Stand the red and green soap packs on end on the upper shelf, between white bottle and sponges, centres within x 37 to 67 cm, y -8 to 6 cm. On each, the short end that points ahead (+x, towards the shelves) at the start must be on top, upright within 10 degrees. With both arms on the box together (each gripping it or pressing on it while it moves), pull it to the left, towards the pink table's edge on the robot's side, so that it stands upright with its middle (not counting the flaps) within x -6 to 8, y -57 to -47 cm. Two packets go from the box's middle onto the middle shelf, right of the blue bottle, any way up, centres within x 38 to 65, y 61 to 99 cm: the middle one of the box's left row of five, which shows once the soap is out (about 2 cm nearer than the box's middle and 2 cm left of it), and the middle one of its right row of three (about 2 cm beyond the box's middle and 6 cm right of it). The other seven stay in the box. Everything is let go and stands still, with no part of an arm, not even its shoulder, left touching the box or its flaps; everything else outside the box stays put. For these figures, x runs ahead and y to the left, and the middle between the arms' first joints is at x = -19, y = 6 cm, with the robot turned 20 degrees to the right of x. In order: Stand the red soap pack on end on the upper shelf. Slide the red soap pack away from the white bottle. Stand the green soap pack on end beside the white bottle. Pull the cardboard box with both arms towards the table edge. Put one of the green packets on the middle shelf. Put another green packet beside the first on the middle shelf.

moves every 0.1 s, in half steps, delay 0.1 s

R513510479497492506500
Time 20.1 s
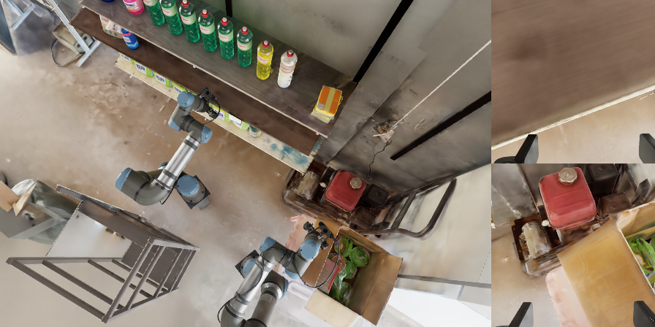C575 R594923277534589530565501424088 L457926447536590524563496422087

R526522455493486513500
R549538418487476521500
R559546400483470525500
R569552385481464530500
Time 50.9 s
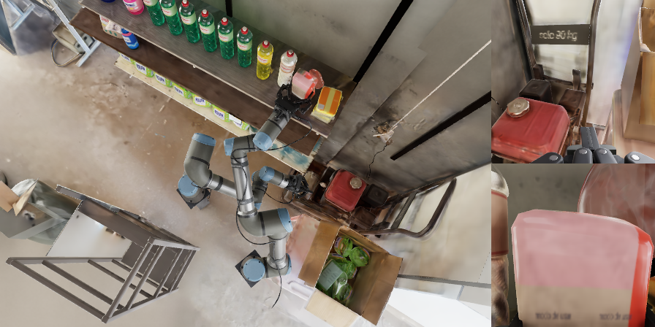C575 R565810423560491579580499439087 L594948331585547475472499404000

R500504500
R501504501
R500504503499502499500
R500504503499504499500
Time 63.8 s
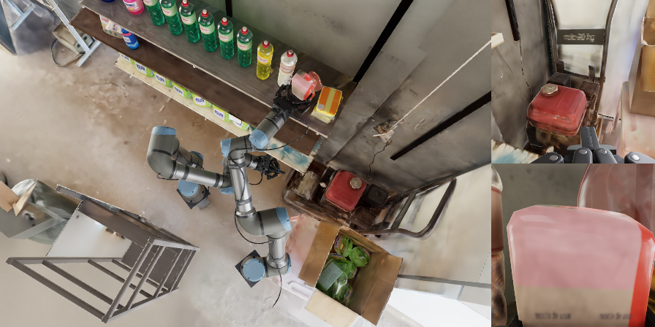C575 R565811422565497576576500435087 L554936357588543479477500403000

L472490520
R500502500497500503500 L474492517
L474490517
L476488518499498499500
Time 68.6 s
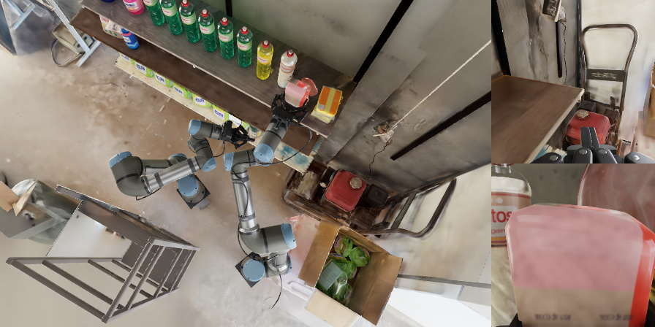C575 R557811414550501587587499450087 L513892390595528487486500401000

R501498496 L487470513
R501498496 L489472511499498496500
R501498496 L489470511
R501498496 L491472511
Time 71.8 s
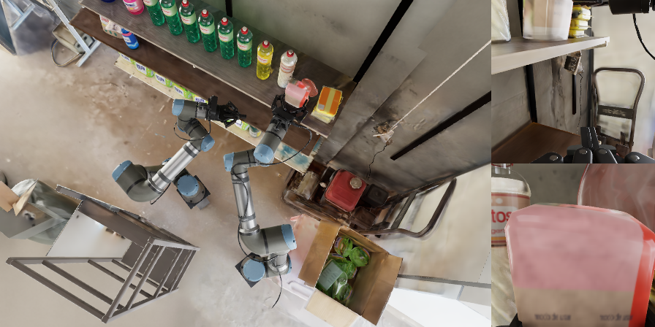C575 R557811413550501587587500450087 L503849403598516491491500400000

L497466506
L497468506
L500468506
L500468506
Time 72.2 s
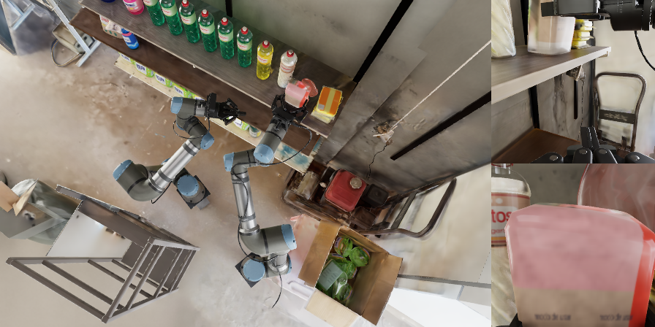C575 R557811413550501587587500450087 L502843404599515492492500400000

L501466504500498497500
L501466504
L501466504
L501464504
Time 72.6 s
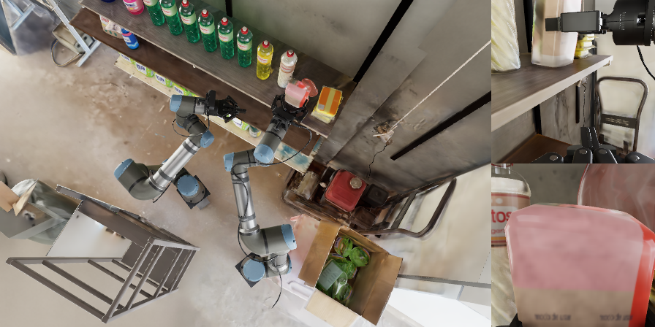C575 R557811413550501587587500450087 L503837405599514493493500400000

L500466503500500497500
L500468503
L501468504
L503466503
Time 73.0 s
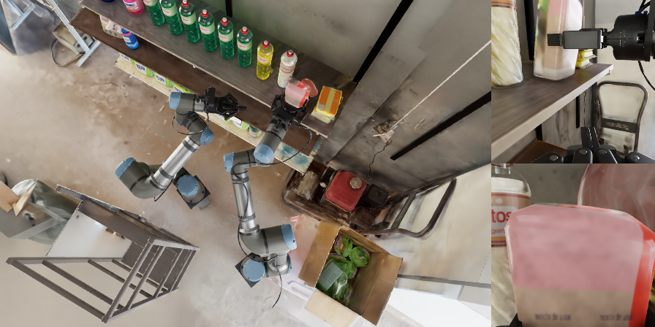C575 R557811413550501587587500450087 L503831405599513493493500400000

L503466503500500497500
L503466503
L503466503
L503466503
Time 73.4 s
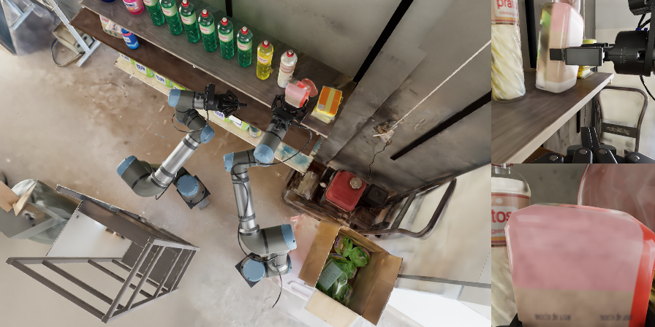C575 R557811413550501587587500450087 L504825406599511493493501400000

L503468503499498499500
L504470501
L504468501
L504466501
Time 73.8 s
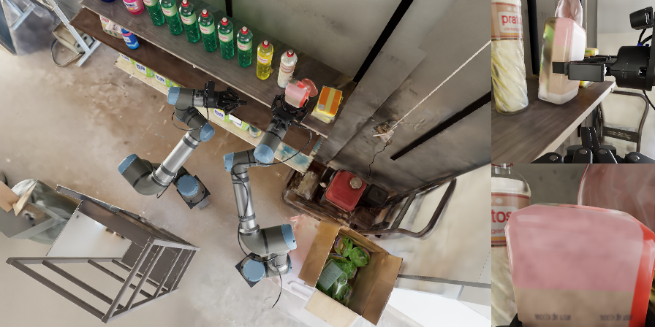C575 R557811413550501587587500450087 L504820406599511494494500400000

L504466501500500497500
L504466501
L504466501
L504466501
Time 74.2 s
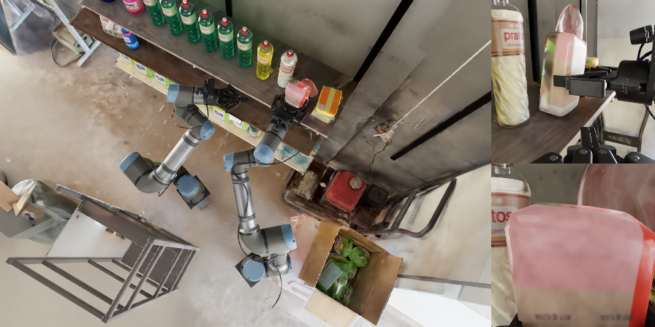C575 R557811413550501587587500450087 L505813407599510494494500400000

L504468501
L504470501500500497500
L504468501
L506468503
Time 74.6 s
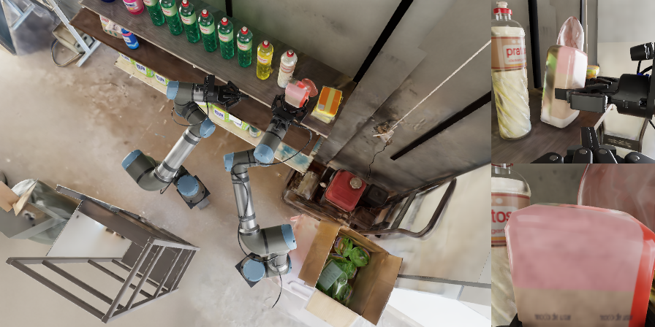C575 R557811413550501587587500450087 L505808407599508494494500400000

L507466501
L508468503500498497500
L507466501
L507466501
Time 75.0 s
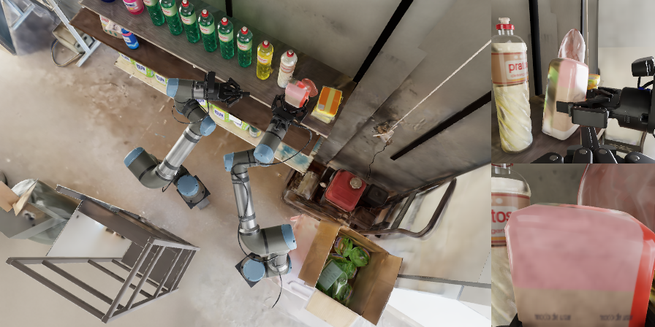C575 R557811413550501587587500450087 L507802408600507495495500400000

L507466501
L507470501
L511472503
L517474503
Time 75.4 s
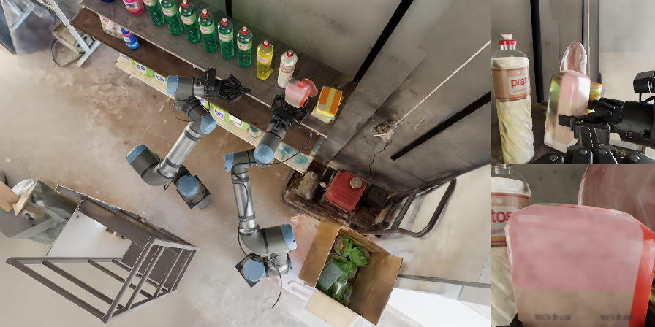C575 R557811413550501587587500450087 L508796408600507495495500400000

L521476504500500497500
L521476504
L521474504
L523472503
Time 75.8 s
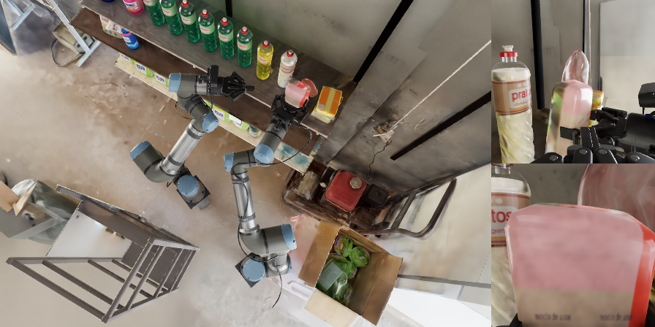C575 R557811413550501587587500450087 L512792409600506495495501400000

L523474503
L520478503
L523484503
L527488504
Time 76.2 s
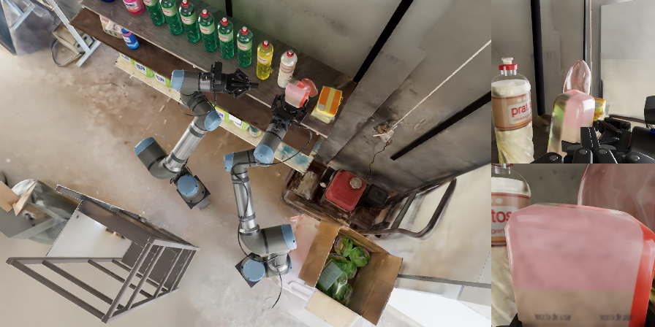C575 R557811413550501587587500450087 L516788410600506495495501400000

L531490506
L531490506
L532490505
L532490505
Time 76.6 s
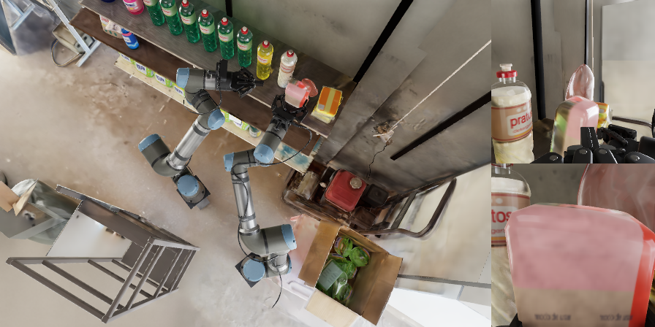C575 R557811413550501587587500450087 L521786411600506495495501400000

L532488505
L528490506
L530492505
L530494505
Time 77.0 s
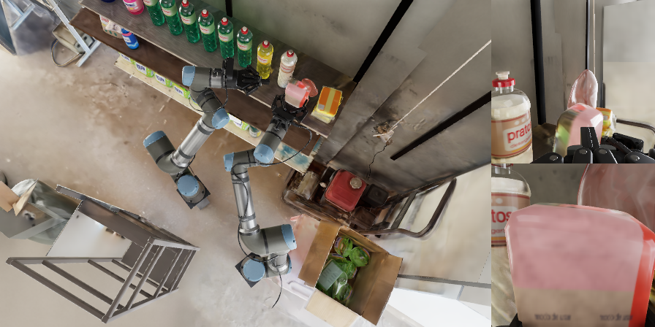C575 R557811413550501587587500450087 L526784412600506495495501400000

L534494503
L532494505
L532496505
L532496505
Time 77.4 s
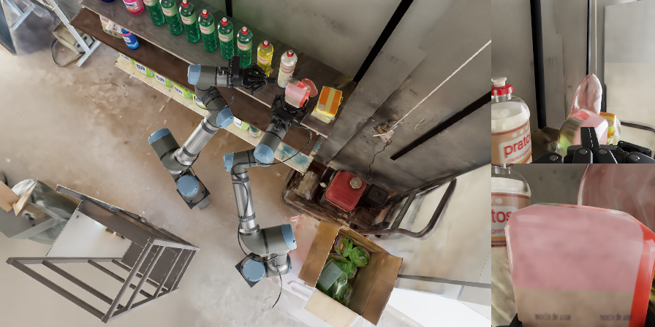C575 R557811413550501587587500450087 L532783412600506495495501400000

L532494505
L525496503
L524498502
L528500500
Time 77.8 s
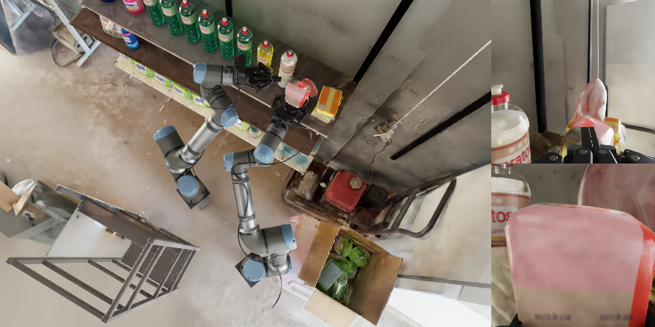C575 R557811413550501587587500450087 L537783413600506495495501400000

L533498502
L531500500
L523500500
L521502499
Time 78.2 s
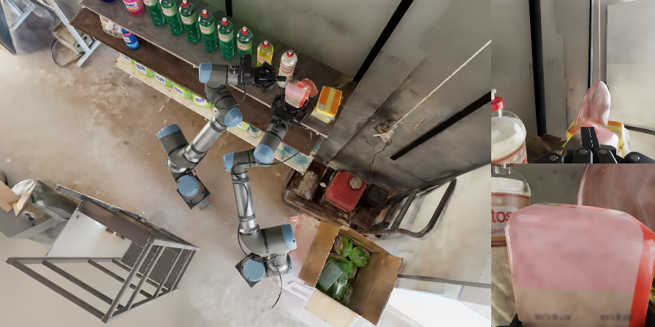C575 R557811413550501587587500450087 L543783413600506495495501400000

L520502500
L521502499
L518500499
L517502497
